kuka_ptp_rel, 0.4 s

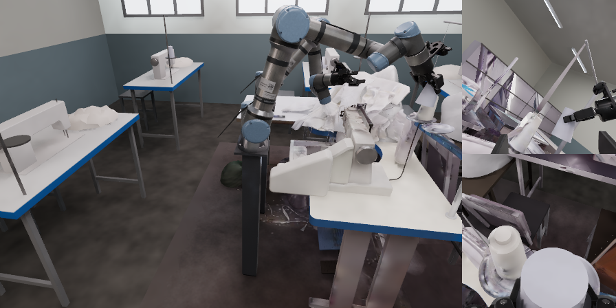R joints -80 -107 -92 -33 97 -12, 744 -270 442, 59 23 -78, 40 -92 3, 57. L joints -75 -131 -128 102 39 -58, 542 91 402, 75 -61 25, -61 -50 61, 87. Camera 144 -1607 812, -17 86 -48, 98 18 -2

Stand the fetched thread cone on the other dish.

R: PTP_REL {A1 -1.97, A2 -2.73, A3 0.17, A4 6.44, A5 3.09, A6 -2.46}
R: GRIP(17.5)
L: GRIP(87.6)
